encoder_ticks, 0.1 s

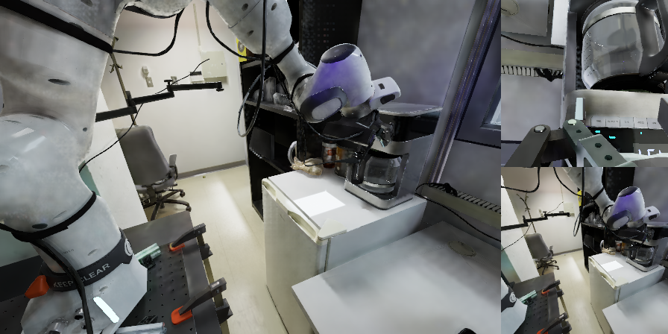R joints 0 31 6 -107 32 178 -36, 789 27 281, 66 11 -74, -15 99 1, 58. Camera 190 -389 501, 34 84 -42, 91 -40 -7
2044,2400,2111,836,2407,4077,1643,58

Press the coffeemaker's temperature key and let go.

2043,2325,2112,747,2411,4076,1638,83
